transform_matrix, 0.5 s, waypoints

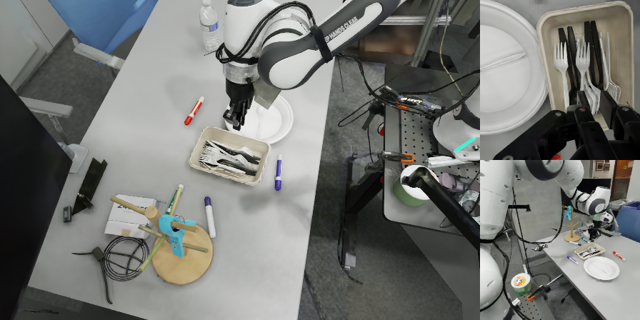R 647 175 161, 1 17 -99, 27 95 16, 20. Camera 536 660 893, 10 -45 -89, -98 -21 -1
matrix: -0.964 0.266 0.013 0.647 0.264 0.950 0.168 0.175 0.033 0.165 -0.986 0.161; gripper: 0.020

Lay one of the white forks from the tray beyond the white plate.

matrix: -0.940 0.337 0.044 0.739 0.340 0.931 0.129 0.174 0.003 0.136 -0.991 0.070; gripper: 0.021
